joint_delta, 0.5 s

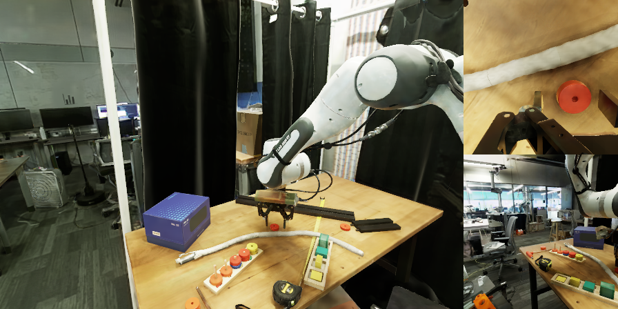R joints -19 31 2 -111 -3 142 47, 595 -182 18, -1 -1 -100, 89 46 -1, 60. Camera 137 472 527, 70 -66 -27, -70 -72 -5

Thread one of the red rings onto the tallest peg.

R495510505508505504492501
